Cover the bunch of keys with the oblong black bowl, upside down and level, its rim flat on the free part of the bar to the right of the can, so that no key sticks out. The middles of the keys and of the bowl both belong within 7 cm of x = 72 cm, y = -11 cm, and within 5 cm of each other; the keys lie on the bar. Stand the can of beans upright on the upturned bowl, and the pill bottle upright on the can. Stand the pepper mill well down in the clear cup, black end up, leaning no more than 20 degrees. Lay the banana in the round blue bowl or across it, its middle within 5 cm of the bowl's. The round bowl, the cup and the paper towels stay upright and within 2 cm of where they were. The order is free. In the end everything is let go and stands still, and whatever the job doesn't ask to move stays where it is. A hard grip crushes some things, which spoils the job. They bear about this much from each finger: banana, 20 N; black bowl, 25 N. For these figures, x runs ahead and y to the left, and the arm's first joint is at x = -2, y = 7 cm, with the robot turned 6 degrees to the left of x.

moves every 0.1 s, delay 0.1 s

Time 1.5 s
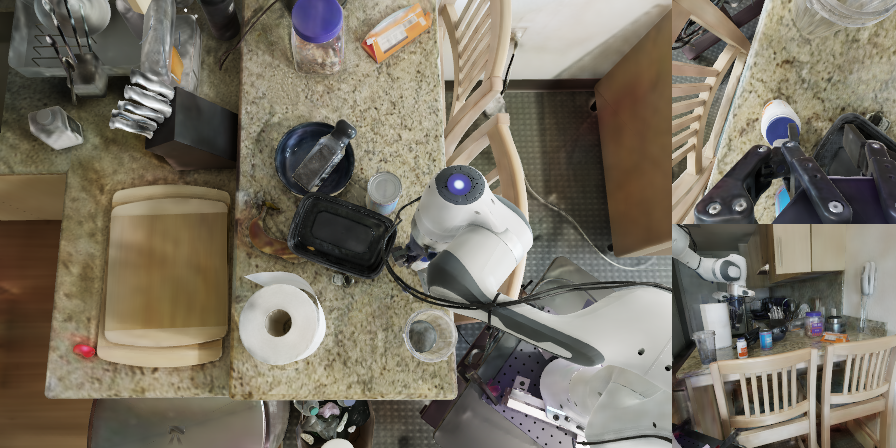C577 R539775295496598483405491471045e634687232

R449515504490527497500
R449515504490527497500
R448515504490527496500
R448515503489526495500
R452519500490524495500
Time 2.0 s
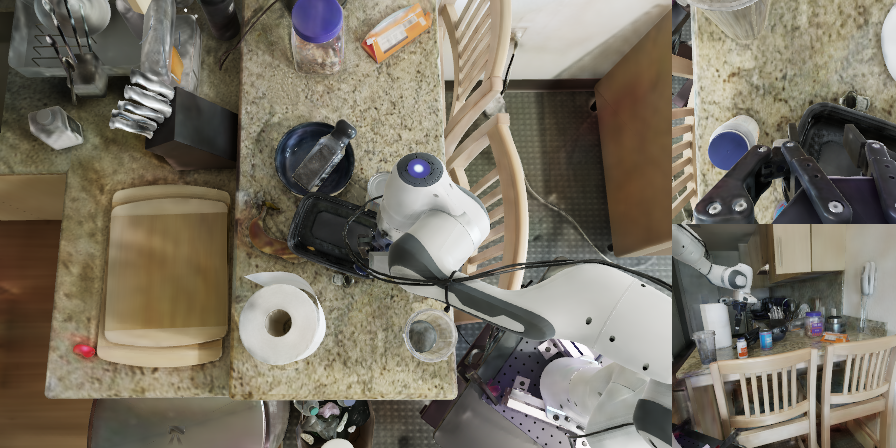C577 R523782296492596474400493505045e621691241

R457522497491520495500
R467519496493515496500
R475518494495510498500
R481516494497507499500
R485514494498505500500
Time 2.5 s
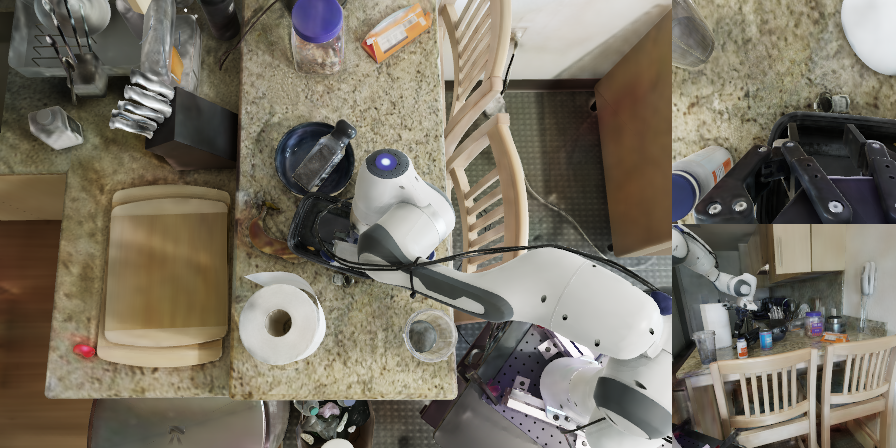C577 R512790295491594467403500525045e611695248

R488512494499504500500
R489510494499503501500
R490509494499503501500
R492509494499503501500
R493510493499503500500
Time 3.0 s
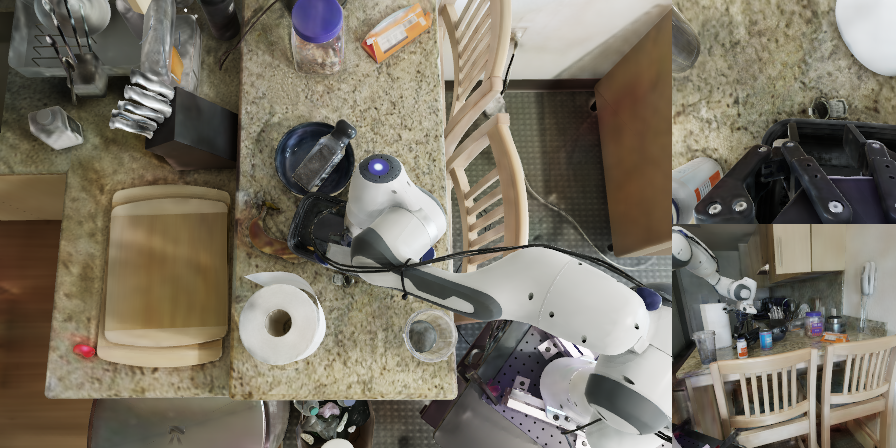C577 R509794294491594466404500527045e609696249

R493510493499503500500
R494508493499503500500
R495506494499503501500
R496503495499503501500
R497501496500503501500
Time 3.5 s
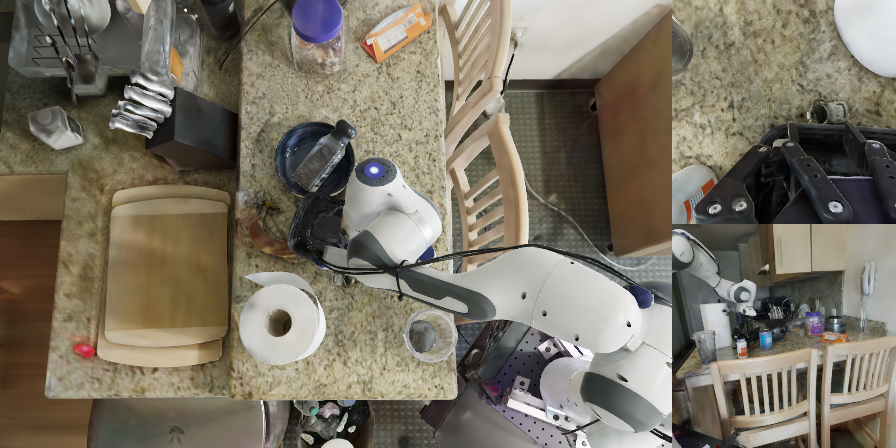C577 R508797293491593466404501527045e608697250

R497501496
R498501496
R499501495
R500500496
R501499498
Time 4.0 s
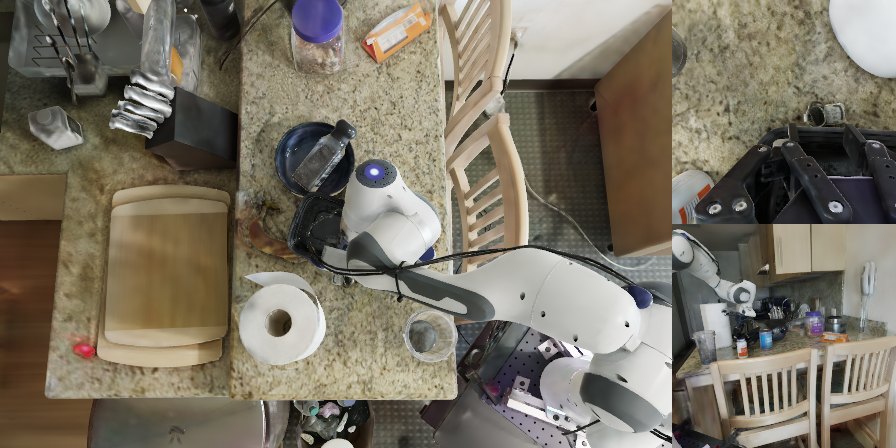C577 R507798293490593466404501529045e608697250

R501498499
R502497499
R502497499
R502498500
hold
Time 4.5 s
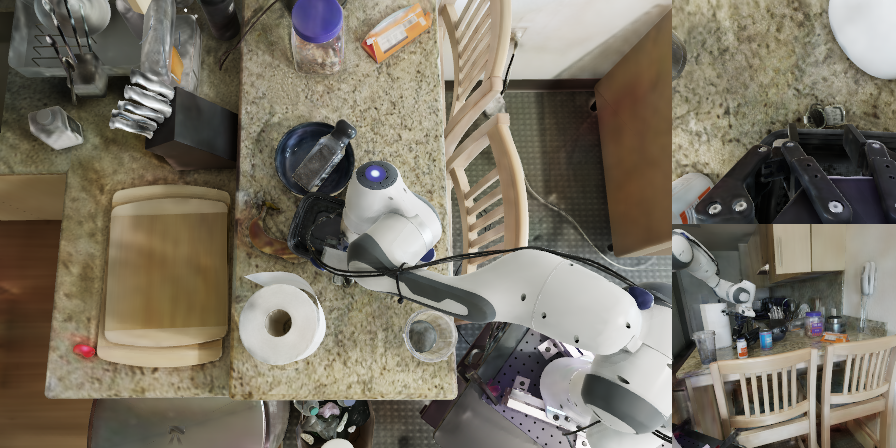C577 R507798292490593466405500530045e608697249

hold
hold
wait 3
R496507493506500503500
R493513487512500506500
R495512484512500505500
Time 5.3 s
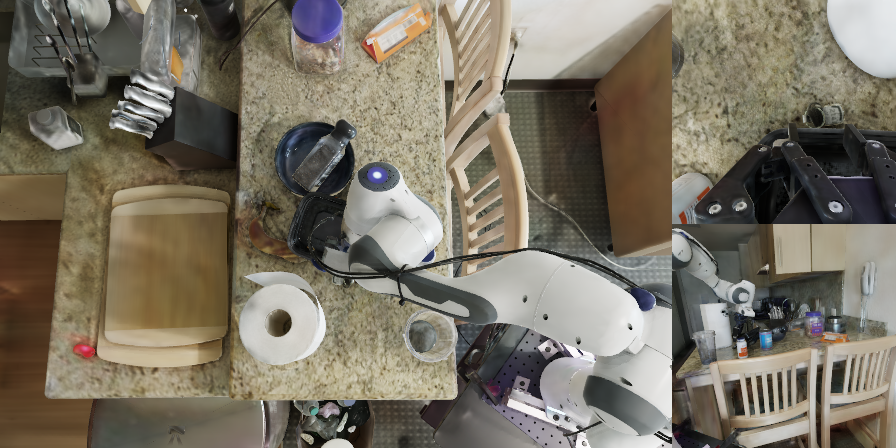C577 R506798293487594468405498531045e609697249

R500514483510499503500
R503514489508499501500
R504515495506499500500
R504512499505500500500
R502511500503499499500
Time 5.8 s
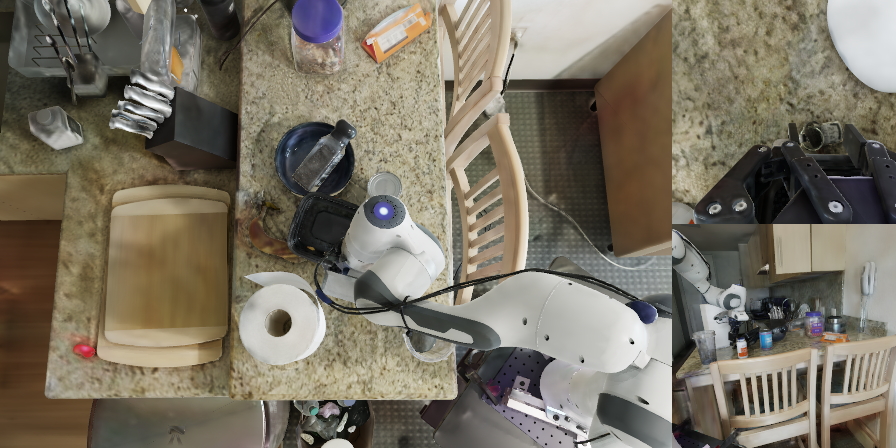C577 R504804287483596477405490530045e611695245

R501509501503499499500
R500509501
R499510501
R498511500
R498512500
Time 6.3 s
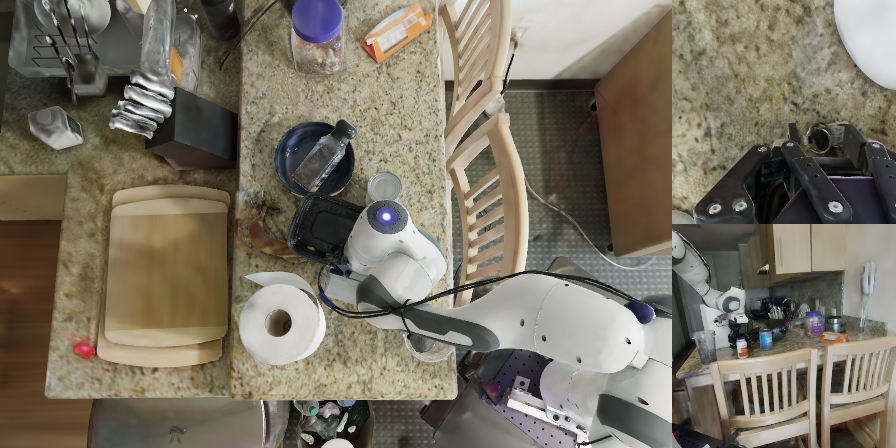C577 R505807287482596479406489531045e610695244

R497510501
R497508501
R496506502
R496505502
R496504502
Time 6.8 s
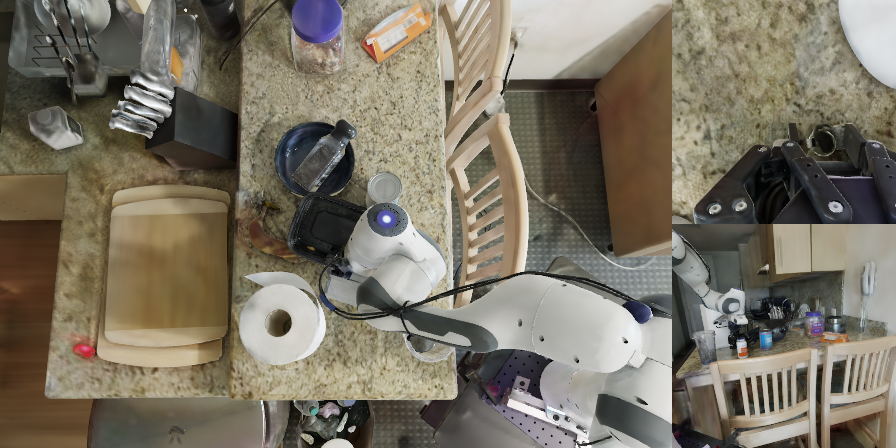C577 R505809287482596479406489531045e610695245

R496504502
R496504502
R496503502
R496501502
R497499502
R498498501
